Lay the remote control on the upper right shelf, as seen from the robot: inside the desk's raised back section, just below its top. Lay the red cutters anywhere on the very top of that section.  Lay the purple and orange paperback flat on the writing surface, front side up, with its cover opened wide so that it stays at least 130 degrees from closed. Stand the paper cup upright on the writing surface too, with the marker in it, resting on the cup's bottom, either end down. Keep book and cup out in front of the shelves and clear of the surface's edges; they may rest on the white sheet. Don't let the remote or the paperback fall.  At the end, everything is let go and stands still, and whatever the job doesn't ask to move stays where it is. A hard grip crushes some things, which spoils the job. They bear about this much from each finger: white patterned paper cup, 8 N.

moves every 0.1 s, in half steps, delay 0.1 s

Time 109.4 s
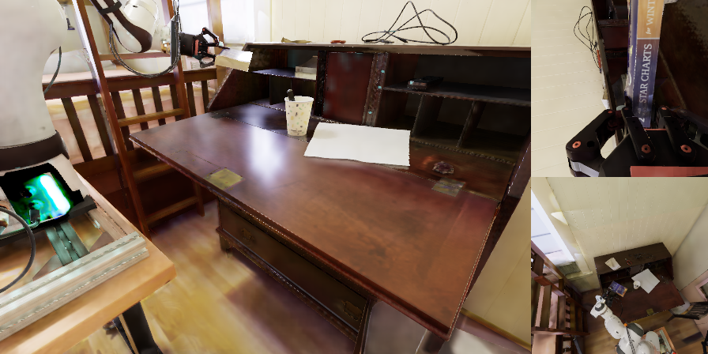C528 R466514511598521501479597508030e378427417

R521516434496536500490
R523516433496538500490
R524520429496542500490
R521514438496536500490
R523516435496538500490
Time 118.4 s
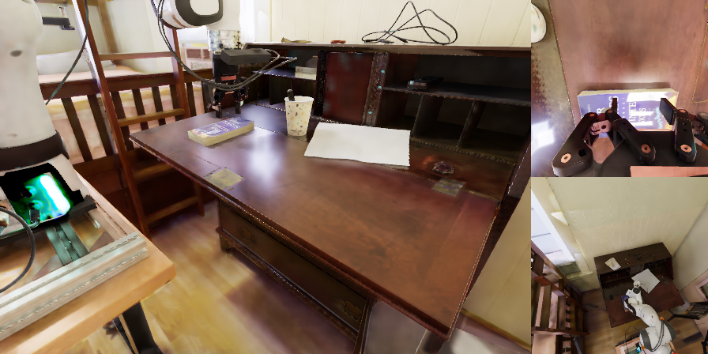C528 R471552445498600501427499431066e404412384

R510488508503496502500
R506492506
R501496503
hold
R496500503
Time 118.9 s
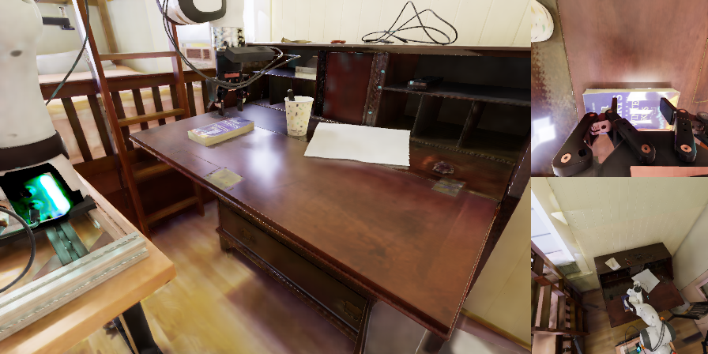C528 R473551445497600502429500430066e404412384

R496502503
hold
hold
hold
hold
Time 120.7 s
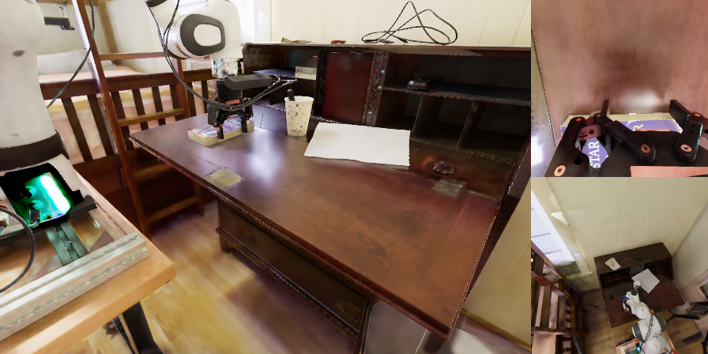C528 R474570442503600493429497430088e409419399

R502502526501502494500
R504494523501502494500
R502486522505502496500
R500480521505502498500
R495474522514502508500
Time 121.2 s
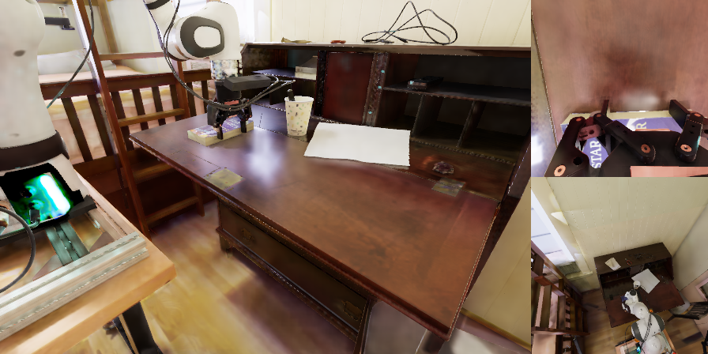C528 R473570444504600493429498430088e409419400

R487468523522502514500
R485462524531500526500
R484458521537498532500
R482448524540498536500
R479442530541498537500
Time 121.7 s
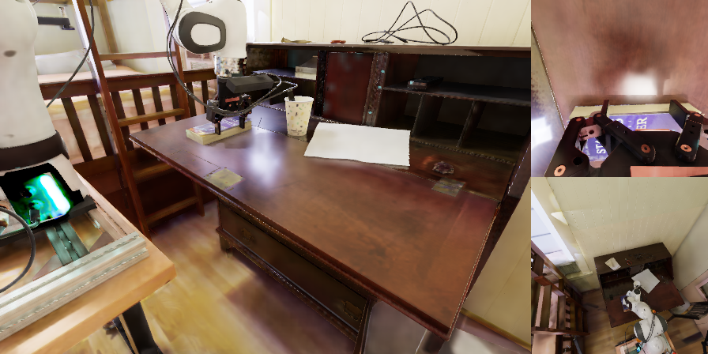C528 R470566447490599508427499431088e410418396

R472434537535498528500
R467428543529496523500
R454426554514496508500
R445426561503498499500
R437438564492500489500
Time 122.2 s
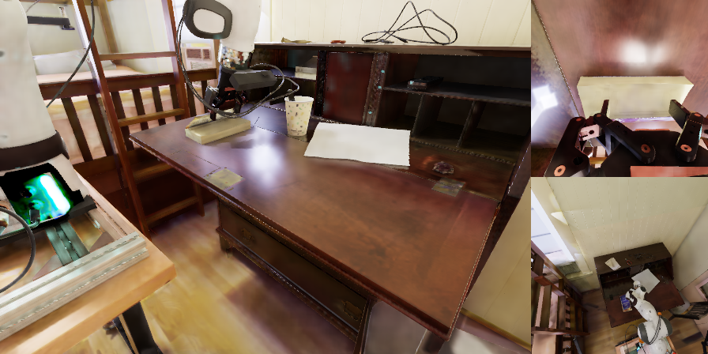C528 R465556455475593525428500431088e409415390

R430450560484500484500
R439464544480500482500
R444480542477502476500
R449490543475504470500
R456496542476504469500
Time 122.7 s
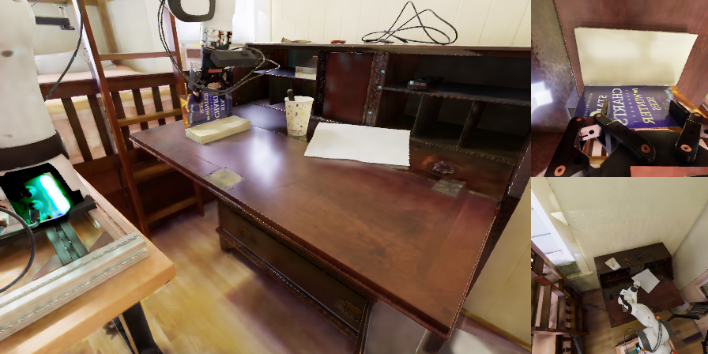C528 R452548468480597516430497429088e402413387

R456516546480504470500
R458532550482504471500
R469542547484504475500
R480562544488504480500
R489576544493504484500
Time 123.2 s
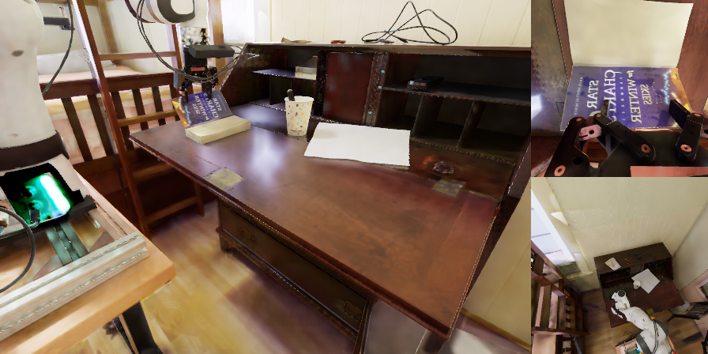C528 R441550475494600503429497430088e399414391

R499566538495502488500
R504550534499502490500
R513480526500502491500
R518416517502502492500
R520364509502502492500
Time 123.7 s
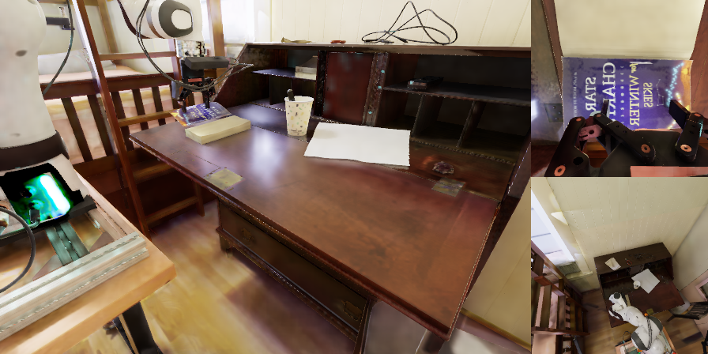C528 R438558479497600500429497430088e400416398

R519332495501502494500
R516368488499502493500
R513416484499502493500
R510466485497502494500
R510496487495502493500
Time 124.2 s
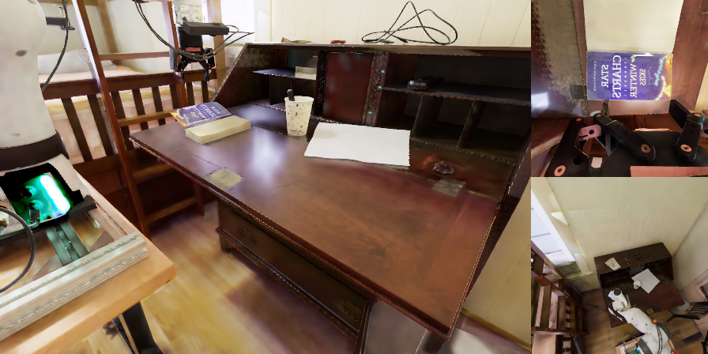C528 R440535481497600502429499430088e396412386

R511506488495502493500
R512506491497502494500
R510504494498502495500
R508502498
R506500501
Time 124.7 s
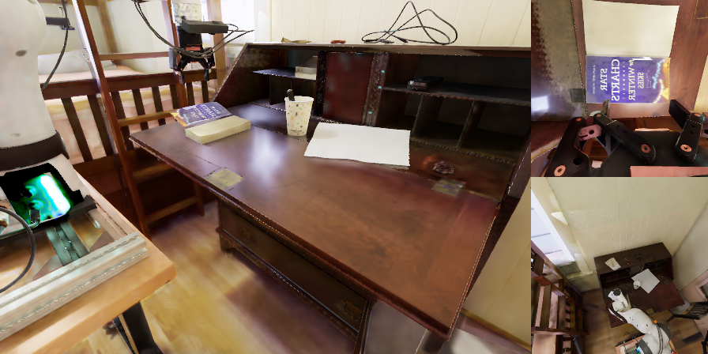C528 R440536479499600500428499430088e396411385

R503500502
hold
hold
hold
hold
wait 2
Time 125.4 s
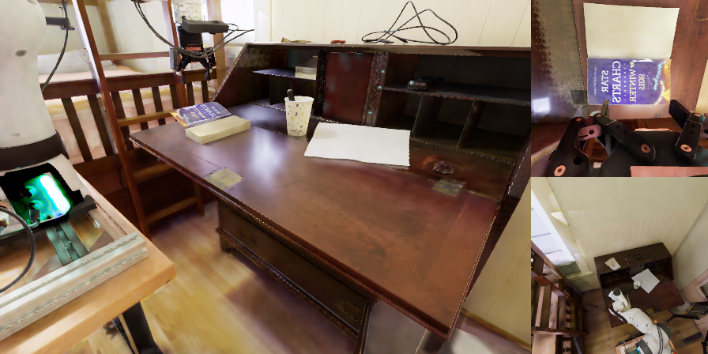C528 R441535479500600500428500431088e396411385

hold
hold
hold
hold
hold
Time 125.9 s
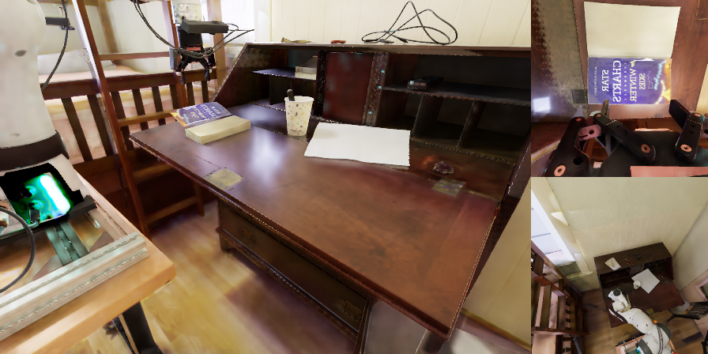C528 R441536479500600500428500431088e396411385

hold
hold
hold
hold
hold
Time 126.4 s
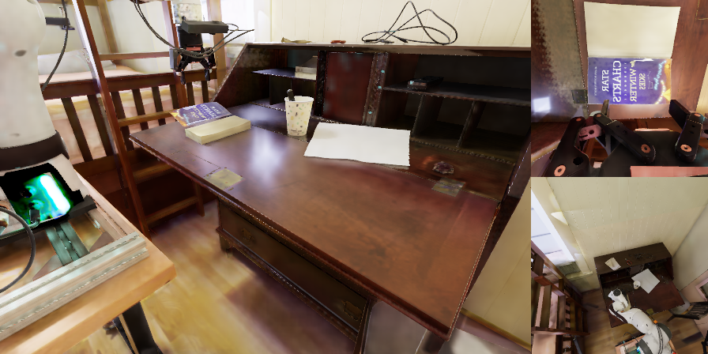C528 R441536479500600500428500431088e396411385

hold
hold
hold
hold
hold
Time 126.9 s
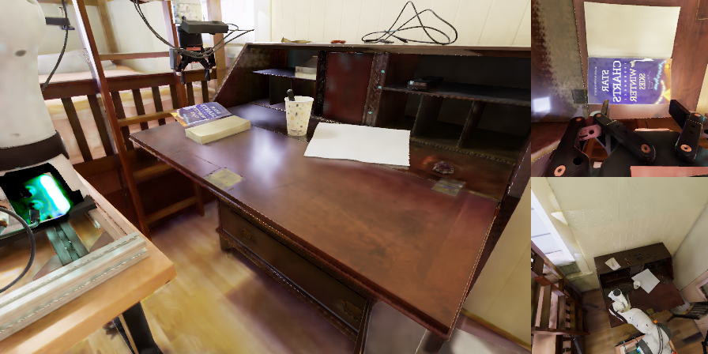C528 R441536479500600500428500431088e396411385

done
